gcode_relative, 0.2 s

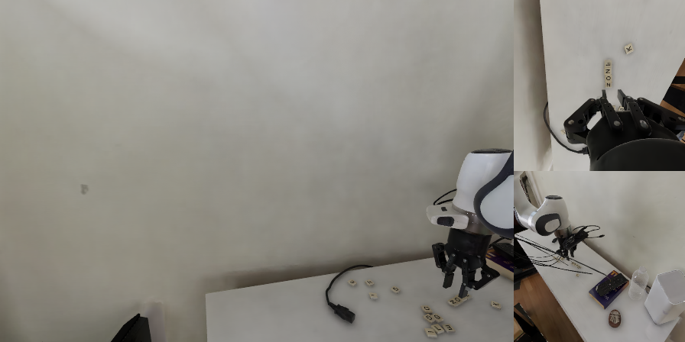R 451 -121 54, 0 1 -100, -100 -3 0, 32. Camera 121 527 529, 89 -34 -30, -36 -93 -1

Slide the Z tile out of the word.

G91 G1 X0.0 Y0.0 Z0.0 A0.0 B0.0 C0.0 S32.5
